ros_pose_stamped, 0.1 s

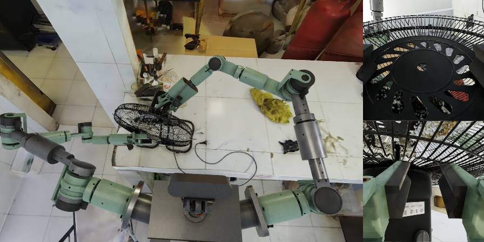R 401 165 384, -27 68 -68, 8 72 69, 27. L 296 222 268, 3 -99 11, 14 -10 -98, 75. Camera -114 37 1235, 47 3 -88, 6 -100 0
right_pose: {position: {x: 0.4015, y: 0.1646, z: 0.3843}, orientation: {x: 0.016, y: -0.915, z: -0.376, w: 0.143}}
right_gripper: {position: 0.0270}
left_pose: {position: {x: 0.2959, y: 0.2216, z: 0.2678}, orientation: {x: 0.035, y: 0.666, z: -0.742, w: 0.065}}
left_gripper: {position: 0.0754}

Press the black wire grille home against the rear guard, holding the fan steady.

right_pose: {position: {x: 0.4015, y: 0.1645, z: 0.3843}, orientation: {x: 0.016, y: -0.915, z: -0.376, w: 0.143}}
right_gripper: {position: 0.0279}
left_pose: {position: {x: 0.2960, y: 0.2216, z: 0.2678}, orientation: {x: 0.035, y: 0.666, z: -0.742, w: 0.065}}
